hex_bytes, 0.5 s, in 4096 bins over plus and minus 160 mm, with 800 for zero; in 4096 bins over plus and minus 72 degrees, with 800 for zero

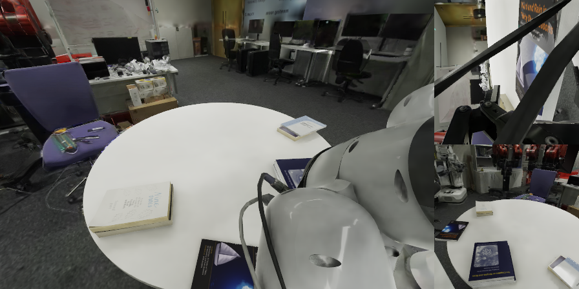R 29 524 74, -3 22 98, -3 98 -22, 87. Camera 562, -2 60 80, 100 3 0

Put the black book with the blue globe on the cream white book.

8007EF9EA800800800012
